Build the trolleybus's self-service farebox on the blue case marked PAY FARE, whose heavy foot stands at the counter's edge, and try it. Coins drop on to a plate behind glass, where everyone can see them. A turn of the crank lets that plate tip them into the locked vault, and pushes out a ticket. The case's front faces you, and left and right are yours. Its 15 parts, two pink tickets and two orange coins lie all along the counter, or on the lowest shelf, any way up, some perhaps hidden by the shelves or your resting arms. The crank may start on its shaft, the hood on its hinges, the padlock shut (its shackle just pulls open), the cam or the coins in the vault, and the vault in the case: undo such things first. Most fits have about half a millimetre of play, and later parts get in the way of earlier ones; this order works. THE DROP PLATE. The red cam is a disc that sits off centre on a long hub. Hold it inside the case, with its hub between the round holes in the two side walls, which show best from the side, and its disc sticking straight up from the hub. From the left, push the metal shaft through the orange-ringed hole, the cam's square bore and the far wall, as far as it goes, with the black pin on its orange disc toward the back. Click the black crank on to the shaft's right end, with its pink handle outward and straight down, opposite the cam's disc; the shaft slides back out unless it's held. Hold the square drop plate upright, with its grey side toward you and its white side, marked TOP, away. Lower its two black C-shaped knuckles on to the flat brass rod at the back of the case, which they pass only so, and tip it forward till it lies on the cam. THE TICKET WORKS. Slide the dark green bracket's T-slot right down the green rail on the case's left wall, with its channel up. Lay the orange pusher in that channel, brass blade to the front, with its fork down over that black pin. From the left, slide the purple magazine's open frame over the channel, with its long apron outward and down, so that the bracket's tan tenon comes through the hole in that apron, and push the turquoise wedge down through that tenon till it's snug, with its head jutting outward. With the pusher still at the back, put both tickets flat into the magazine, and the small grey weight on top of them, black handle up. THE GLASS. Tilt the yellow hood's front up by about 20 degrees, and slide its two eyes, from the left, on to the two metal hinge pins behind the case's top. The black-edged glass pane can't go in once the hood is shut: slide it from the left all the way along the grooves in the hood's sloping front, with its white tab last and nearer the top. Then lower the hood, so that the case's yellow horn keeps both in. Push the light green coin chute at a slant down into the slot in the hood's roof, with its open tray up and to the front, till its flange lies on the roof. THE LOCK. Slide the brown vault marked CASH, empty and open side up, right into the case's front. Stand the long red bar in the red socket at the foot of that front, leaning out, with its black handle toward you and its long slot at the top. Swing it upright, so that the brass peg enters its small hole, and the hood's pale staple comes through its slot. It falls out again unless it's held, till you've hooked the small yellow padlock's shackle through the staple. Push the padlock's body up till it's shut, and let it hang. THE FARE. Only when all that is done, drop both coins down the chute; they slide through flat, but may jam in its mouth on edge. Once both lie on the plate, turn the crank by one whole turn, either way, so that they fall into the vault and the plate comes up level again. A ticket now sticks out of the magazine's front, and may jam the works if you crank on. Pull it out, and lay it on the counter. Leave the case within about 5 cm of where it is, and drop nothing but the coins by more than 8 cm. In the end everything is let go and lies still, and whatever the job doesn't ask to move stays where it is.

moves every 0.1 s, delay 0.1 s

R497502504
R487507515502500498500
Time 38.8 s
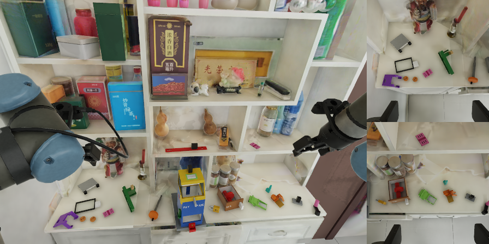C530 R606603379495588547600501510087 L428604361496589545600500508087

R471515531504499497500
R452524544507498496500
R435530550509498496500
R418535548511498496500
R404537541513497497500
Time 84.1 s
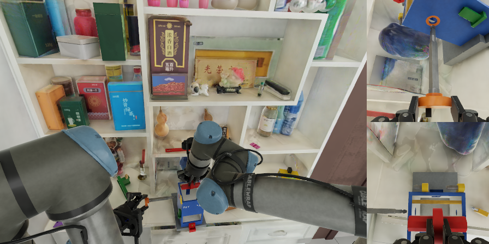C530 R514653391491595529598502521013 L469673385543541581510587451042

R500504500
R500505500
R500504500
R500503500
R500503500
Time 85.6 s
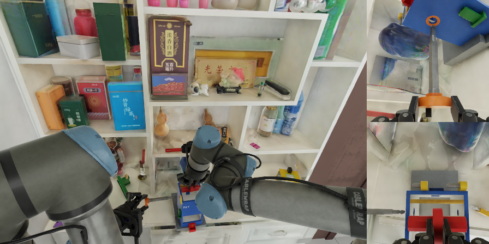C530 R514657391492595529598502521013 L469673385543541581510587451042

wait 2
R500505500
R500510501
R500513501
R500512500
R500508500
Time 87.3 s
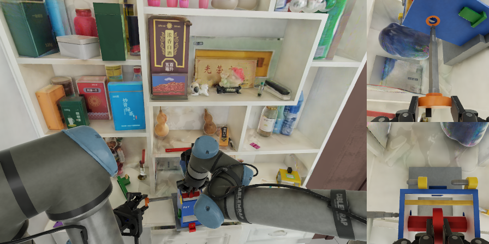C530 R514666391492595529598502521013 L469673385543541581510587451042

R500504502
R500504502
R500503501
R500503501
R500503501
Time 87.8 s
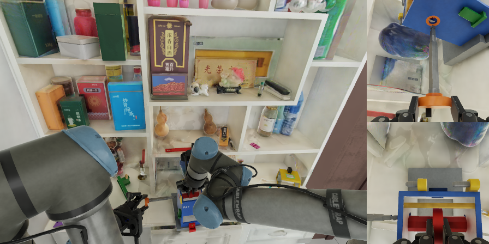C530 R514667392492595530598502521013 L469673385543541581510587451042

R500503501
R500503501
R500503501
R500503501
R500502501
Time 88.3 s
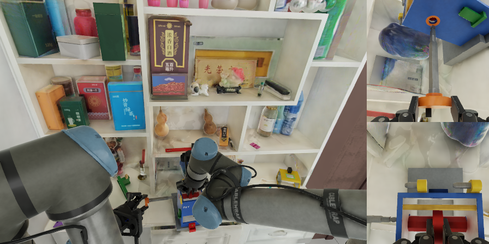C530 R514669392492595530598502521013 L469673385543541581510587451042

R500502501
R500501502
R500500503
R500500502
R499500501
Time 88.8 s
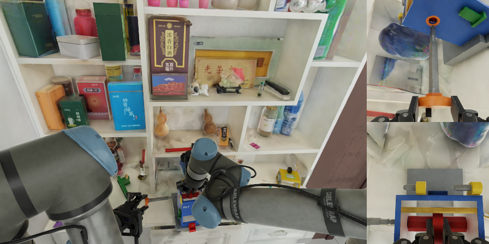C530 R514669393492595530598502521013 L469673385543541581510587451042

R499500500
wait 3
R500499500 L502500500
L503500500
L503500500
L503500500
L503500501
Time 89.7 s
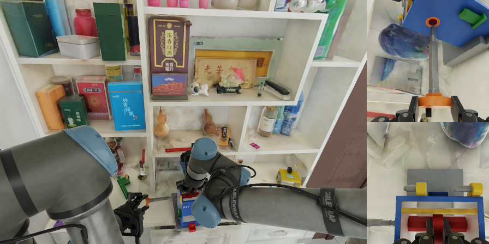C530 R514669393492595529598502521013 L470674385543541581510587451042

L503500501
L502500501
L503500500
L503500501
L503500501
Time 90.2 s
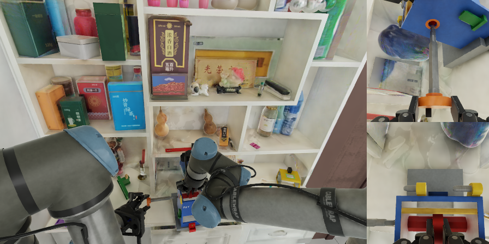C530 R514669393492595529598502521013 L471674385543541581510587451042

L503500501
L503500500
L503500501
L502500501
L502500501
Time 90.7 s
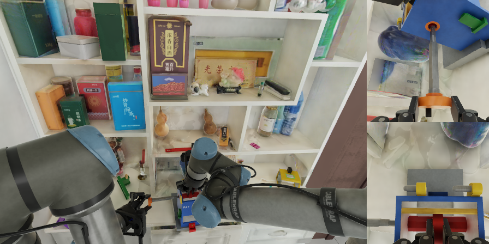C530 R514669393492595529598502521013 L472674385543541581510587451042

hold
hold
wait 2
L501499500499500500490
L502500500497500499490
L505499500
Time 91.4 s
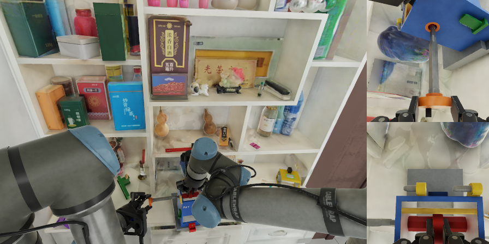C530 R514669393492595529598502521013 L473674385543542580510586450042

L506500501
L507500501
L506500501
L506500501
L505500501
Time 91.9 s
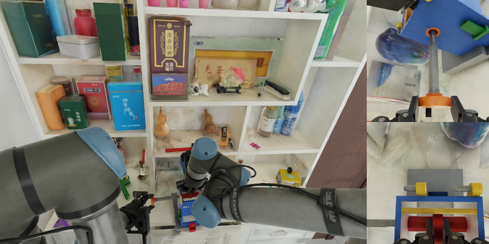C530 R514669393492595529598502521013 L476673386543543579511585449042

L504500501
L504500501
L504500501
L504500500
L502500500
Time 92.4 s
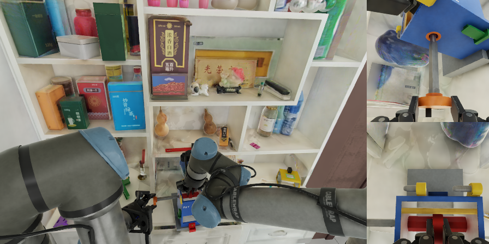C530 R514669393492595529598502521013 L478673386543543579511585449042

L502500500
L502501501
L503501501
L503501501
L503500500
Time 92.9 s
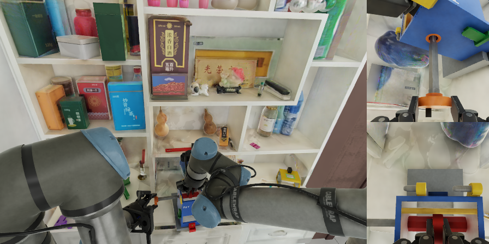C530 R514669393492595529598502521013 L479674386543543579511585449042

L503500500
L503500500
L503500500
L502500501
L502500501
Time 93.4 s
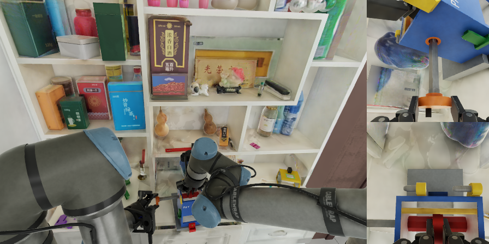C530 R514669393492595529598502521013 L480674386543543579511585449042

hold
hold
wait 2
L501500500
L503500500
L503500500
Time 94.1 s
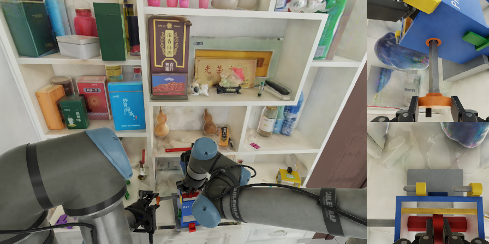C530 R514669393492595529598502521013 L480674387543543579511585449042

L503500500
L502500501
L503500501
L503500501
L503500500
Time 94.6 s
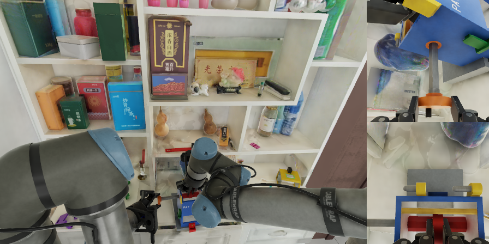C530 R514669393492595529598502521013 L482674387543543579511585449042

L503500500
L503500500
L503500501
L503500501
L502500500
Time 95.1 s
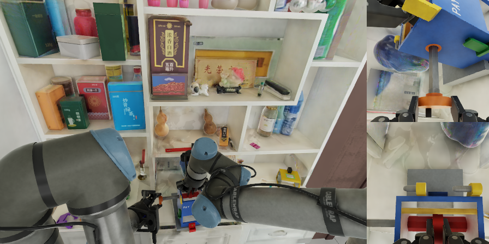C530 R514669393492595529598502521013 L483674387543543579511585449042

hold
hold
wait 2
L505500501
L509500502
L510500502
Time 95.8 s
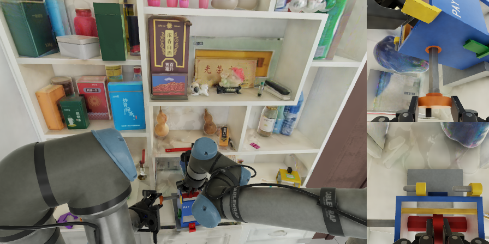C530 R514669393492595529598502521013 L484674387543543579511585449042

L509500502
L508500501
L509500502
L507500501
L507500502
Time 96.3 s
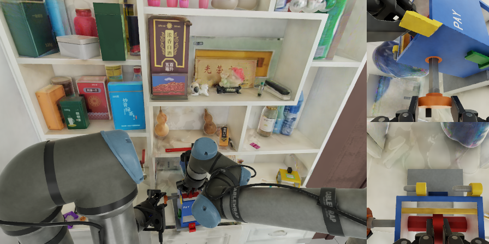C530 R514669393492595529598502521013 L488674388543543579511585449042

L505500501
L505500501
L505500501
L505500501
L504500501
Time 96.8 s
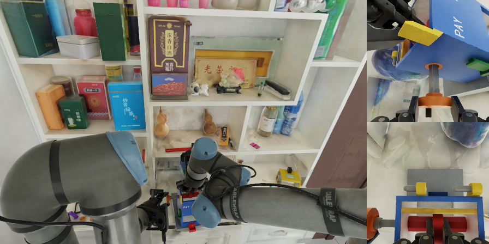C530 R514669393492595529598502521013 L491674388543543579511585449042

L503500501
L503500501
L503500501
L503500501
L503500501
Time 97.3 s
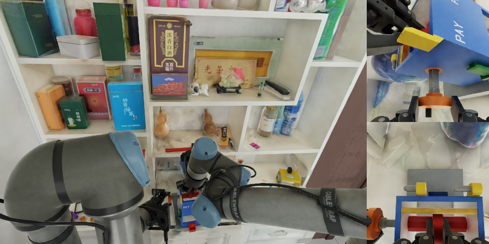C530 R514669393492595529598502521013 L492674389543543579511585449042

L503500501
L502500501
L502500501
L502500501
L503500501
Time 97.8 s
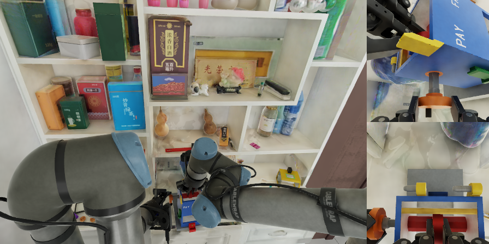C530 R514669393492595529598502521013 L493674389543543579511585449042

L503500501
L503500501
hold
hold
hold
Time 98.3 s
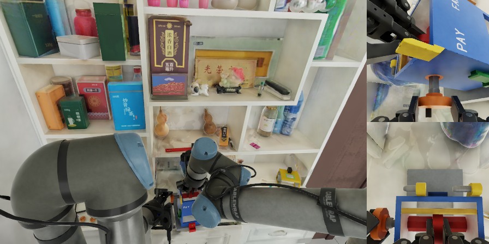C530 R514669393492595529598502521013 L495674389543543579511585449042

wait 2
L501500500
L503501500
L503501500
L503500501
L503500500
L504500500
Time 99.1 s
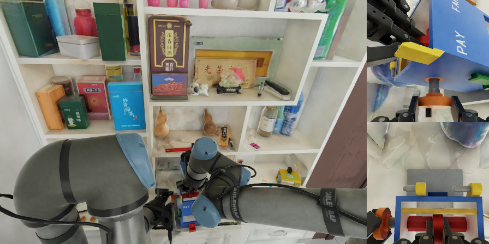C530 R514669393492595529598502521013 L496674390543542580511585449042

L503500500
L502500500
L502500500
L503500500501500500490
L504500500
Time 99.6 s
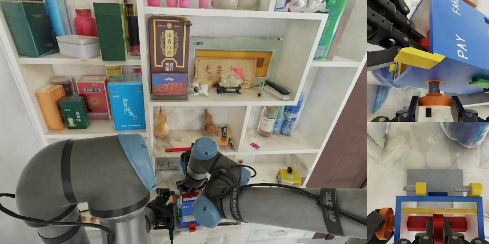C530 R514669393492595529598502521013 L497674390543542580511585449042

L503500501
L503500501
L503501501
L502501500
hold
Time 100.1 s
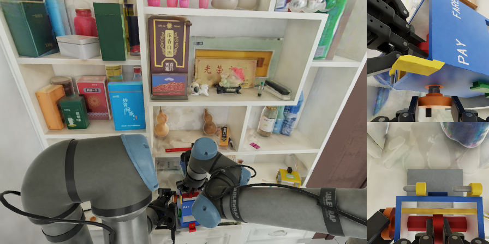C530 R514669393492595529598502521013 L498674390543542580511586450042

hold
hold
R500500500500500501514
R500500500500500501513
R500500500500500500513
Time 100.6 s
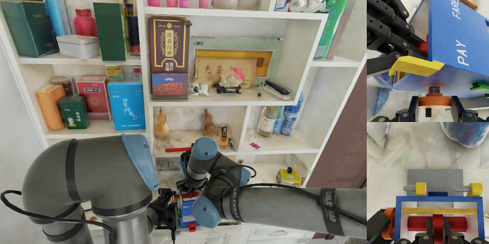C530 R513669393491595529598502521016 L498674390543542580511586450042

R501499501500500499505
hold
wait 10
L501499500
L502500500
L502500500
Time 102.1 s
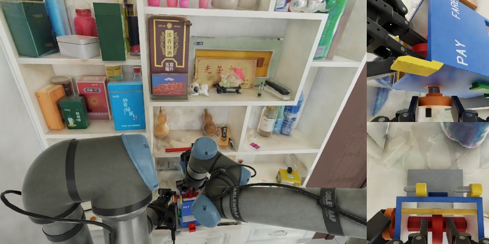C530 R514669393492595529598502521025 L498674390543542580511586449042

L503500501
L503500501
L503500501
L503500500
L504499500
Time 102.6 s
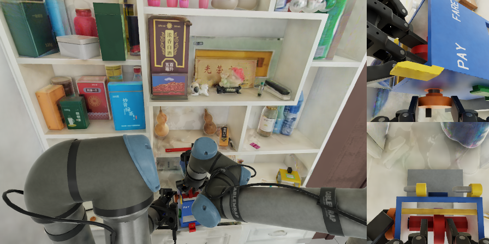C530 R514669393492595529598502521025 L499674390543542580510586449042

L504500500
L503500501
L503500501
hold
hold
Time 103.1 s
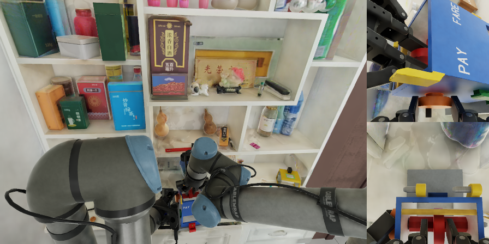C530 R514669393492595529598502521025 L500674390543542580510586449042

hold
hold
R497481500500500501500
R495446498500500503500
R495429496500500504500
R498452496
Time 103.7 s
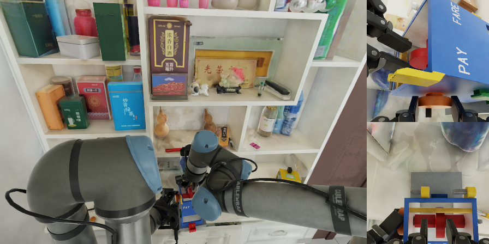C530 R513659393490595529598504521025 L500674390543542580511586449042

R500485498
hold
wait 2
R509500504500501500500
R533501515500504500500
R567503528501507501500
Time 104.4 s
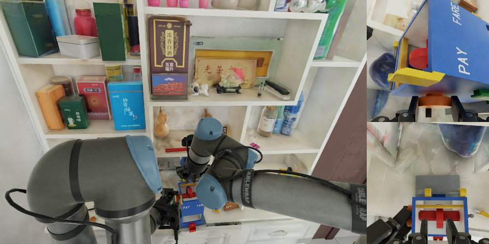C530 R514651393489595529598505520025 L500674390543542580511586449042

R599505534501510501500
R620507532501512502500
R631508523501513501500
R628509511502513502500
R616508500503511501500
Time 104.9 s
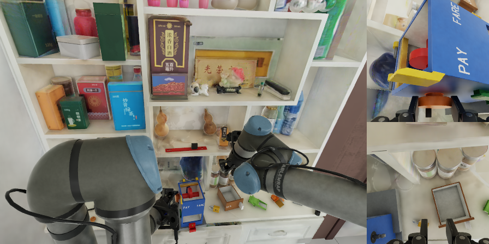C530 R561654407492594532600507504025 L500674390543542580511586449042

R592507494502509501500
R558504493501506500500
R526502496501503500500
R506500499
hold
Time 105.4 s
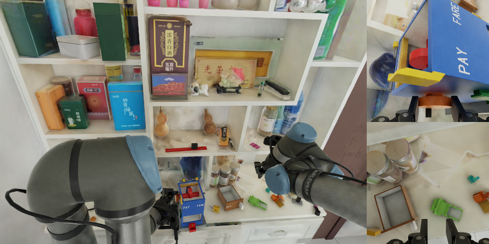C530 R592656406495593535599508493025 L500674390543542580511586449042

hold
hold
R508504501499501500500
R529515505498503499500
R560530507496507498500
R589544506495510497500
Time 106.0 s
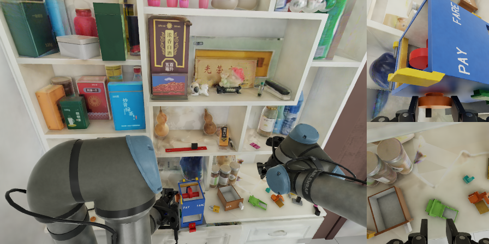C530 R599659407496594534599507491025 L500674390543542580511586449042

R609554496494512497500
R617559484493512497500
R615560472493512498500
R602555465493511499500
R581545464495509500500
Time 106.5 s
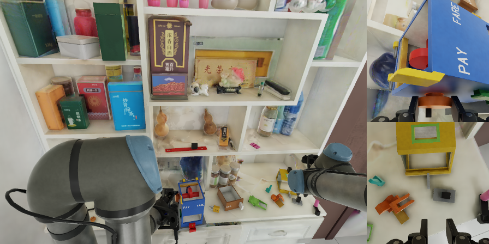C530 R647683403506597525596501473025 L500674390543542580511586449042

R551529473497506501500
R522514486
R505504497
hold
hold
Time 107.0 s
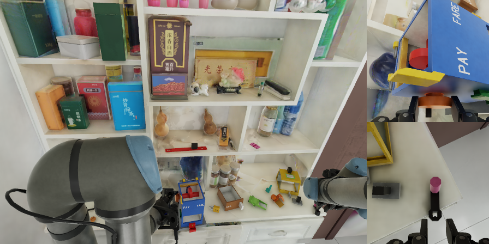C530 R665692395507597521594501466025 L500674390543542580511586449042

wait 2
R500504500500500500512
R500507501499500500512
R501509502499500500511
R501509502
R501508502
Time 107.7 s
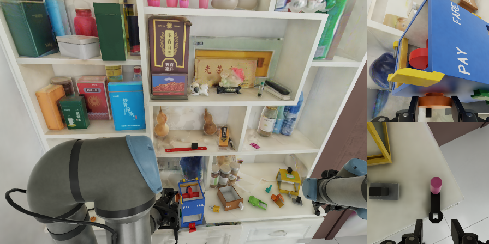C530 R665695395507598520594500466037 L500674390543542580511586449042

R501507501
R500506500
R500506500
R500505500
R500505500
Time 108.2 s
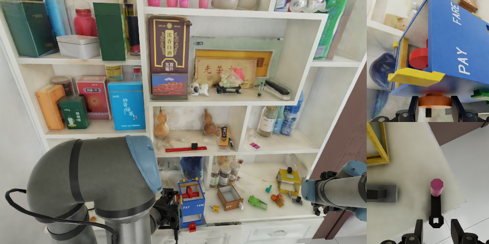C530 R665698396507598520594500466037 L500674390543542580511586449042

R500504500
R500504500
R501504501
R501504500
R501504500
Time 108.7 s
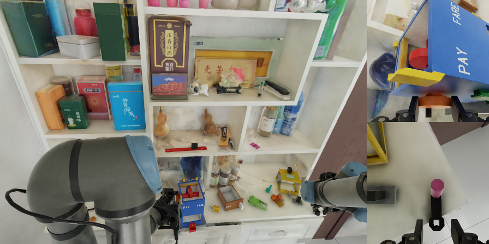C530 R665699396507598520594500466037 L500674390543542580511586449042

R500503500
R500503500
R500503500
R500503500
R500503501
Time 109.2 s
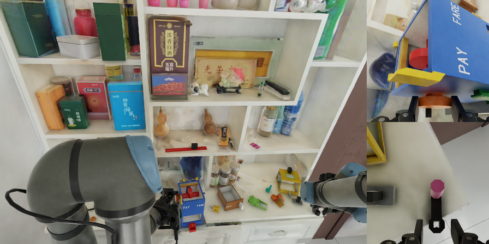C530 R665700396507598520594500466037 L500674390543542580511586449042

R500503501
R500504500
R500503500
R500502500
hold
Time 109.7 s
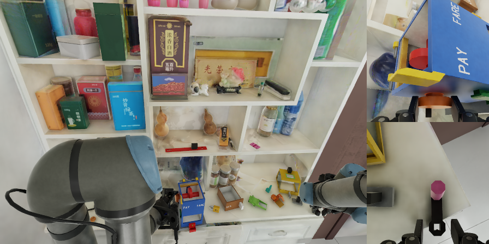C530 R665702397507598520594500466037 L500674390543542580511586449042

hold
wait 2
R500501500500501500462
R500501500500501500462
R500500500500500500463
R500500500500500500480
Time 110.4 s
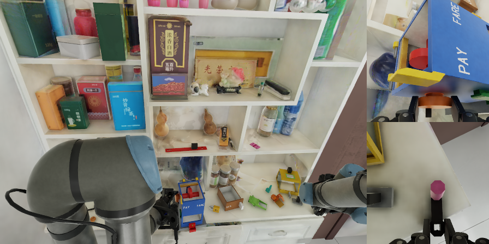C530 R665702397507598520594500465020 L500674390543542580511586449042

R500500500500500500480
R500500500500501500480
hold
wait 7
R498496499501501500490
R490486497503505503490
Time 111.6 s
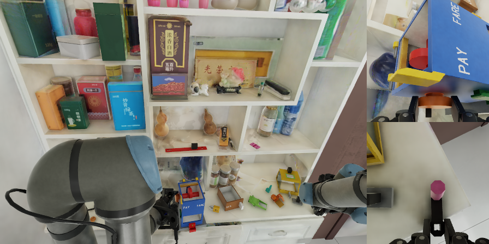C530 R665702397507598520594500465020 L500674390543542580511586449042

R480472494507511506490
R469459490511516510490
R462451484513519513490
R457448480514521516490
R456449476513522518490
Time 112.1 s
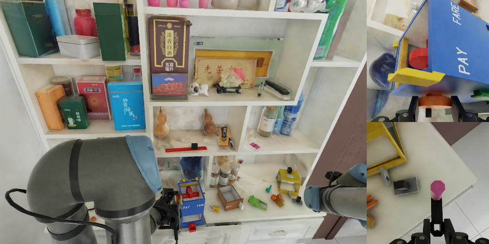C530 R654687392500595532583518447020 L500674390543542580511586449042

R456454473512521518490
R459460473510518518490
R463468474508515517490
R472476480506512514490
R482485486504507509490
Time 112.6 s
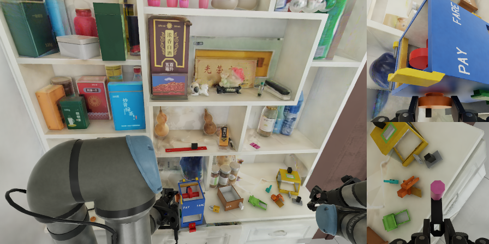C530 R636669380486587548556547431020 L500674390543542580511586449042

R492493495502503504490
R498498499
hold
hold
hold
